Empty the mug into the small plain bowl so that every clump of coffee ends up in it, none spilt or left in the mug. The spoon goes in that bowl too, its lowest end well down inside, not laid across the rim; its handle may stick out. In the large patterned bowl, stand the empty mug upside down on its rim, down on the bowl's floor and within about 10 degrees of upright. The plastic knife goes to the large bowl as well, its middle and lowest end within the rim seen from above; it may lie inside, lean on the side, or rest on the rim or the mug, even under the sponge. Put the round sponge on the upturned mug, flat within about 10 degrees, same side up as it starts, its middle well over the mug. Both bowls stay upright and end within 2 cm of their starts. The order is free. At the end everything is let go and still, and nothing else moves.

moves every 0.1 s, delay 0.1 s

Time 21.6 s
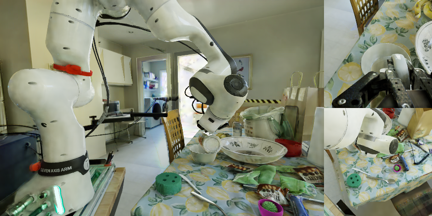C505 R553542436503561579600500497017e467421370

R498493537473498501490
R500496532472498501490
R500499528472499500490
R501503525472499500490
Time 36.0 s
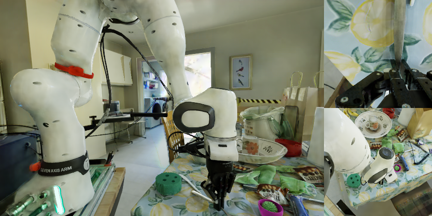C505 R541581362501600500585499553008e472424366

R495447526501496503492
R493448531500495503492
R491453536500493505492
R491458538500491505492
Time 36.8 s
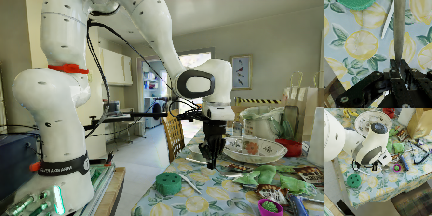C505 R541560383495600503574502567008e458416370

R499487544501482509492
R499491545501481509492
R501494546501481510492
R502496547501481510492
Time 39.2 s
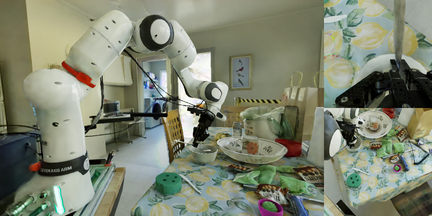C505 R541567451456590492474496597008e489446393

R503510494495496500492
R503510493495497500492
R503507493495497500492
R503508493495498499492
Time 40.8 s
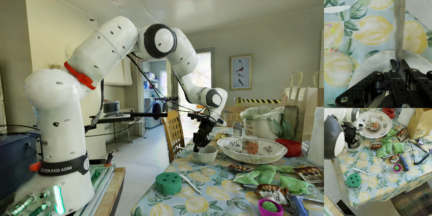C505 R541573450457589487470499595008e491451396

R499499498
hold
hold
hold
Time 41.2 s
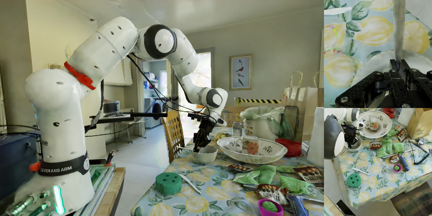C505 R541573449456589486470500596008e491451396

hold
R499499501500500500514
R499499501500500500514
R502485501500500500514
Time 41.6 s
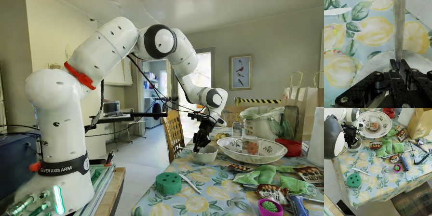C505 R541573449456589486470500596017e491451396

R504472502500500500505
R506459502500501499500
R506450502
R502454495500509498500
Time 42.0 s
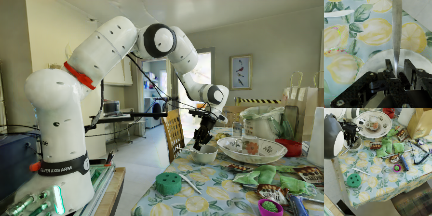C505 R544566449456589486471501596022e490449395

R496462487500516497500
R490477479500522496500
R485490470499526496500
R483500467499528494500
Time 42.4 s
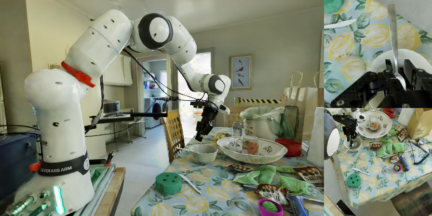C505 R545557446457590490487504599022e486442392

R481504467499529493500
R479504467499529493500
R478503468499529492500
R478501468499529492500
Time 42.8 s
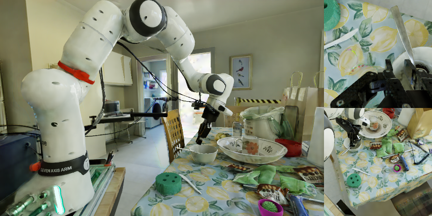C505 R542559437460592499514508599022e482435387

R479500467499529491500
R479500467499529491500
R479500466499529491500
R479501466499529492500
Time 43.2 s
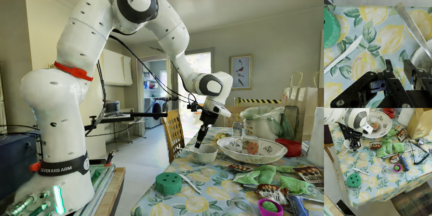C505 R539560429467594506541509591022e475428383

R480501466498529492500
R480502465498529492500
R480503465498529491500
R479507463498529491500
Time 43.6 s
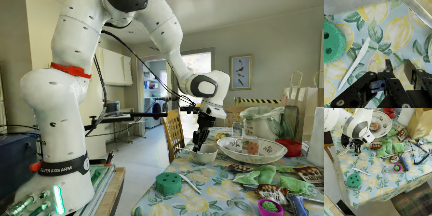C505 R536562421475596510564509576022e469423380

R478509460498530491500
R478513458498529491500
R478517456498527492500
R478520456499525492500
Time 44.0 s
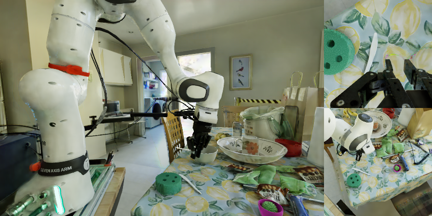C505 R533567410484598513583506556022e464420377

R479523457499523493500
R481526463499519494500
R485526470498515495500
R488524478499511495500
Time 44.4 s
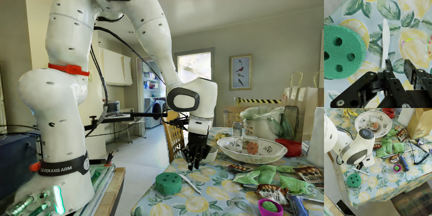C505 R528574400491599514592503539022e464420376

R492524485499508496500
R494522490499505497500
R496520492500503498500
R497515494500502498500
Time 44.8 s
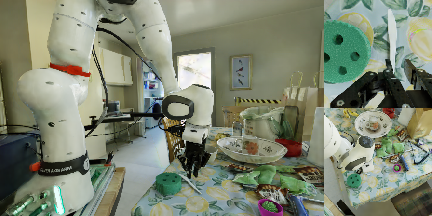C505 R527580398493599513594502534022e467421376

R498513495
R500512495500501497500
R501509495501500497500
R501508495
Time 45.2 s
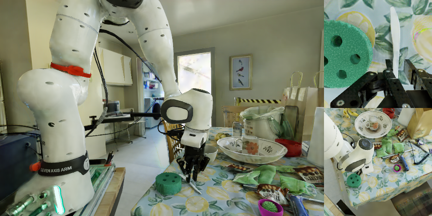C505 R526583398493599513594503533022e470423377

R501508495
R501507495
R501507495
R501506495
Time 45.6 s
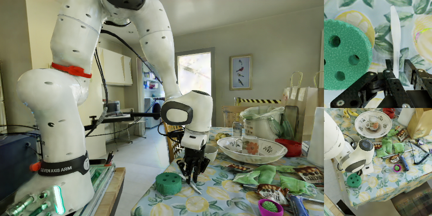C505 R526584398493599513594502533022e471424377

R501506495
R501506495
R500506495
R500505495
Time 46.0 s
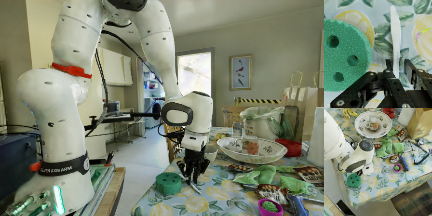C505 R526585398493599513594502533022e472424377

R500504495
R501503495
R501503495
R499503495
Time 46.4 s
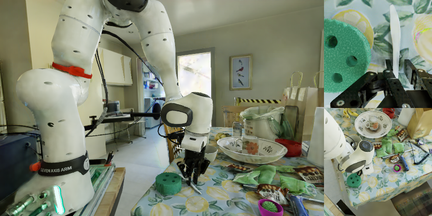C505 R527585398494599514594501533022e472425377

R498502495
R497501497
R497500498
R497500498
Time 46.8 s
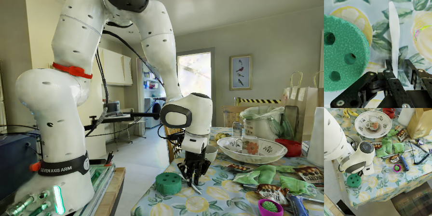C505 R527586397495599514594500533022e473425376

R497500498
R497500498
R497500498
R497500498
R497500498
R497500498
R497500498
R497499498
R497499498
R497499498
R497499498
R497499498
R497499498
R497499498
R497499498
R497499498
R497499498
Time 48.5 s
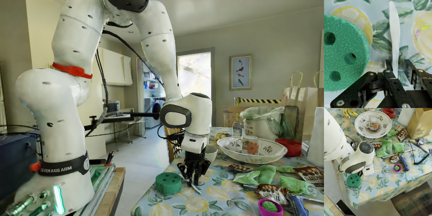C505 R527586397496599514594500533022e473425376

R497499498
R498499499
hold
hold
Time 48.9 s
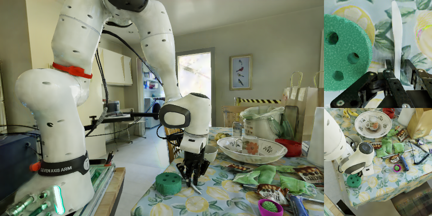C505 R526586397495599514594500533022e473425376

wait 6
R501499501
R501499502
R501499502
R501499502500500500478
R501499502500500500478
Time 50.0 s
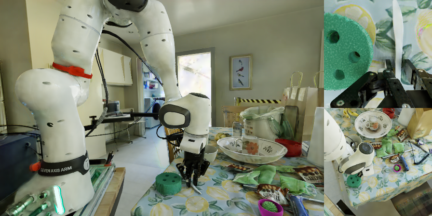C505 R526586396495599513594500533018e472425376

R501499501500500500482
R501499501500501500491
R501499500500501500492
R501499500500501500492
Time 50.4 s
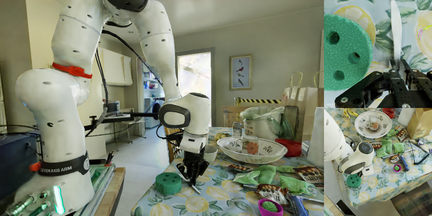C505 R526585397496599513594500533009e471424376

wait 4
R504487503
R508473504
R514462508
R518456512
R521456515500499499492
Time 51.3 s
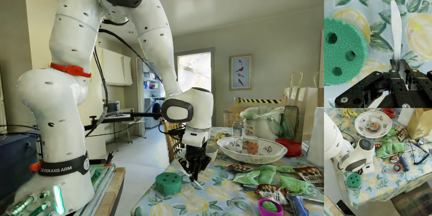C505 R530578398495599514595500532009e467421376

R523459516
R526465517500498498492
R528470517501498498492
R532476519501498497492
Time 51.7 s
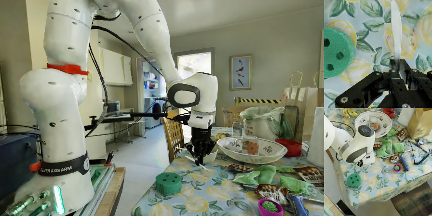C505 R537565404498599515594497534009e461418376

R535480519501498497492
R538484521501498497492
R539488522501498497492
R542493523501498497492
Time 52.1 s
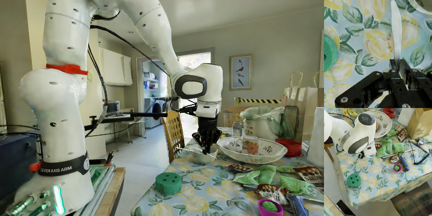C505 R547557410502599517593492535009e460418376

R544499524500498497492
R545503525500498498492
R546506526500497498492
R547508527501497498492
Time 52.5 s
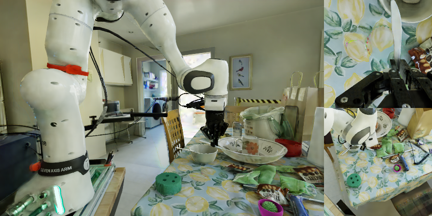C505 R558553417506598518592488537009e464420378

R548509527501498498492
R549510527501498498492
R549511527501498497492
R549512528501498497492
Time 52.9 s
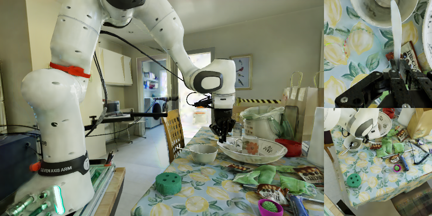C505 R570552424509598519591484539009e471424381

R549513528501498498492
R549514529501498498492
R549514529501498498492
R549516529501498497492
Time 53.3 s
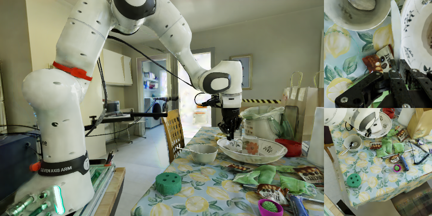C505 R582552431512597521589480540009e478430384

R549519529501498497492
R547525528501498498492
R546532528501498498492
R541541525
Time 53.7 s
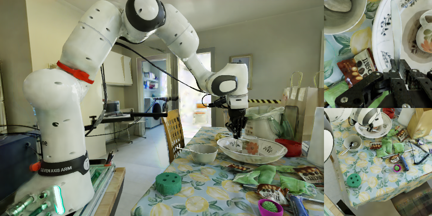C505 R593553439515596522588477542009e485439387

R536548523
R529552520
R524551517
R521545513
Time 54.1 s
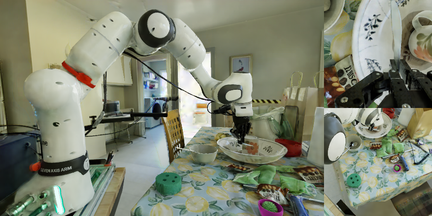C505 R599564444515596523587477543009e492449391

R518538510
R517532508
R515528506
R513525505
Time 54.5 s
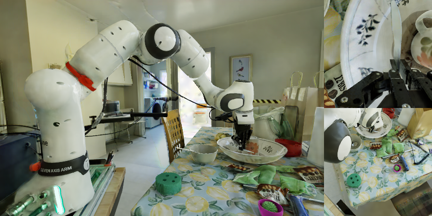C505 R602571447514596523587477543009e495456393

R511522504
R510521503
R509521502
R509522502
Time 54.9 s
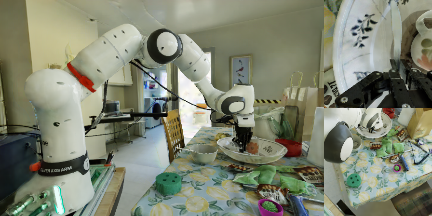C505 R603574448514596523587477543009e496459394

R509522502
R508520501
R508517501
R508515500
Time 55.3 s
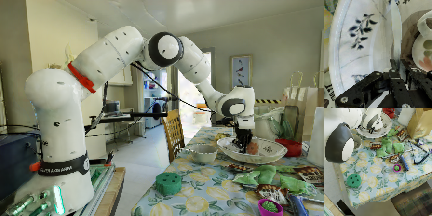C505 R603576449514596523587477543009e497461394

R507513500
R507513500
R506513499
R506513499
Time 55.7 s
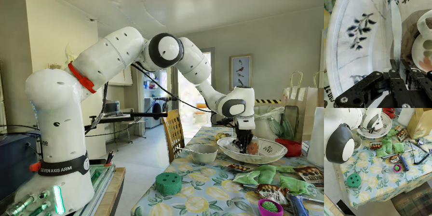C505 R604577449514596523587477543009e498462394

R505510500
R505505500
R503500500
R502497500
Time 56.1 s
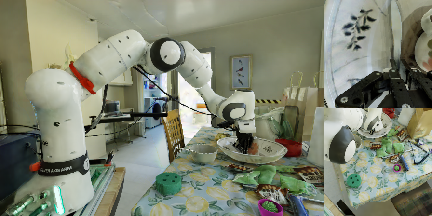C505 R605581449515596523587477542009e498464394

R500496500
R499497499
R498499499
R497499499
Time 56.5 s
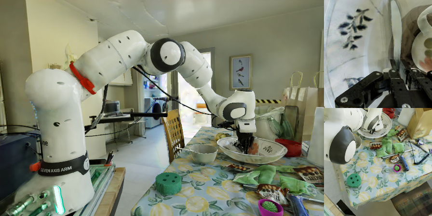C505 R606580449516596523587476542009e498464394

R497499499
R497499499
R497499499
R497499499
R493486495500500500540
R489473490500499501540
R484461486500499501540
R481452483500499501540
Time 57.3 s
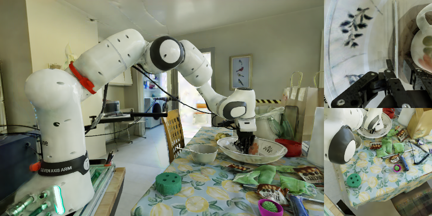C505 R606576447516596523587475542029e497461393

R475450480500499501540
R470451479500499502540
R462458478499499503536
R456463478498499503526
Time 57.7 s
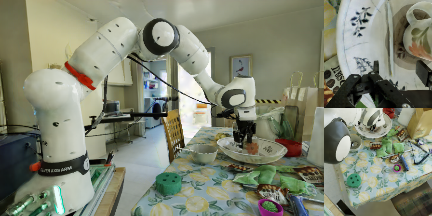C505 R603562442518596522588474541066e492449390

R448473479496499504517
R443480479495500503508
R441487479494500503500
R441491479493502502500
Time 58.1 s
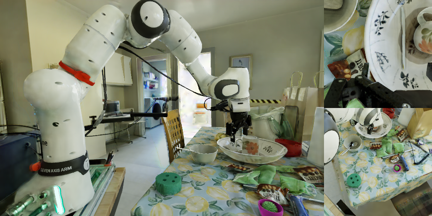C505 R590556438514597519588478542083e484438388

R443493479493502501500
R444495479493503500500
R445496479493503500500
R445496479493503500500
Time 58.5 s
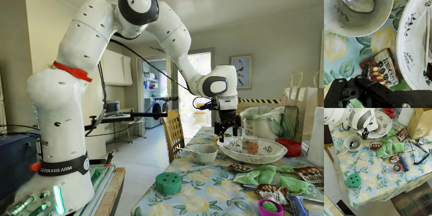C505 R575555433513598512589483542083e475429387

R446497480494503500500
R447497481494503500500
R448497481494503500500
R448497481494503500500
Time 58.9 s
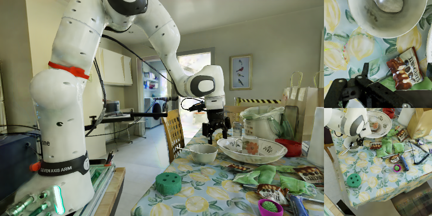C505 R561556427512599505591487540083e467423386

R449497482495503499500
R449497482495502499500
R449497482495502499500
R450497482495502499500
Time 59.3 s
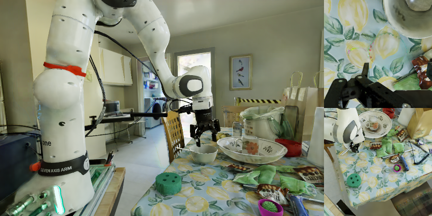C505 R546558422511599498592491539083e459419384

R450496483496503499500
R451496484496503500500
R451497484496503500500
R452497484496503500500
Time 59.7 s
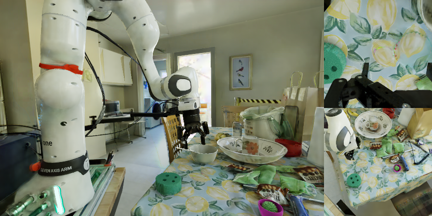C505 R532559418510599492593494537083e452415380

R452499484495503500500
R452501484495503500500
R452504484495503500500
R453507485495502500500
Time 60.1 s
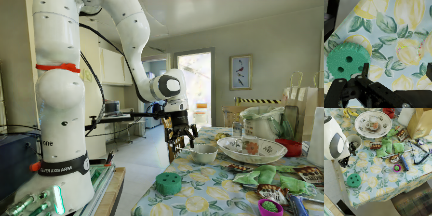C505 R518561413509599486594496535083e446413377

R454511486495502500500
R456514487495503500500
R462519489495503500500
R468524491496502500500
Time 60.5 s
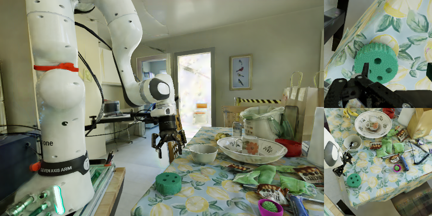C505 R505566408507597479594500533083e443412376

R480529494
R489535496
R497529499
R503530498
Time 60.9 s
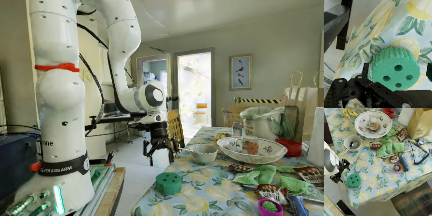C505 R498573405508597477594500533083e446413378

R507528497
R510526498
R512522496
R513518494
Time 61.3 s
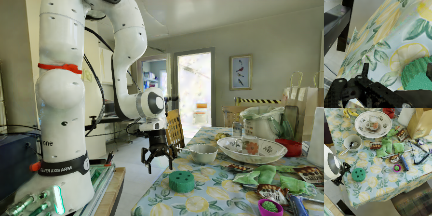C505 R497579404507597477595501533083e453416382

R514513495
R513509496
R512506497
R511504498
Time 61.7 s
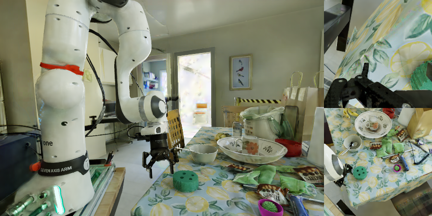C505 R498582402507597477595501532083e456417383

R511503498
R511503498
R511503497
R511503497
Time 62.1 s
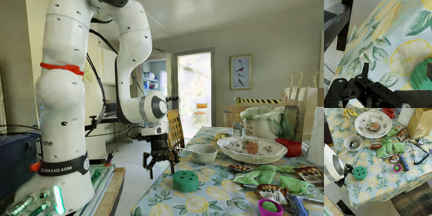C505 R499582401507597477595501532083e456417383

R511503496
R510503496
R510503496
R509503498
